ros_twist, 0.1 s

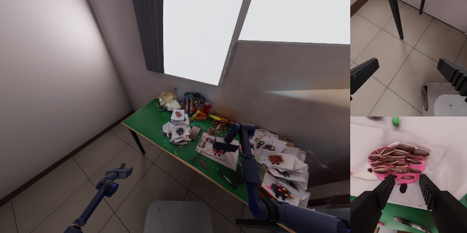R 541 -325 26, -1 0 -100, -22 -98 1, 35. L 463 437 -138, 56 1 -83, 1 -100 0, 82. Base. Camera 176 0 746, 72 3 -69, 2 -100 -2

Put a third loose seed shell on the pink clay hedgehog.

right_twist: {linear: {x: 0.000, y: 0.000, z: 0.000}, angular: {x: 0.00, y: 0.00, z: 0.00}}
right_gripper: {position: 0.035}
left_twist: {linear: {x: 0.000, y: 0.000, z: 0.000}, angular: {x: 0.00, y: 0.00, z: 0.00}}
left_gripper: {position: 0.082}
cmd_vel: {linear: {x: 0.000, y: 0.000}, angular: {z: 0.00}}
